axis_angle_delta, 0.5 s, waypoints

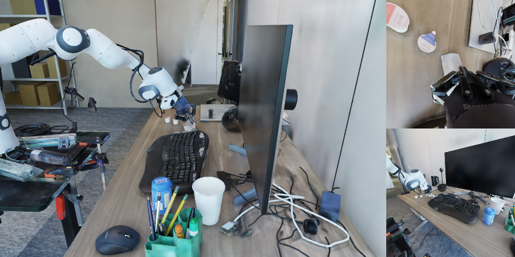R 734 432 38, 48 30 -82, 82 17 54, 8. Camera 856 -878 513, -8 93 -36, 100 9 0

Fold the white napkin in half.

position: 0.8 0.2 -0.7; rotation: -0.74 -0.43 0.52 1.3; gripper: 0.0
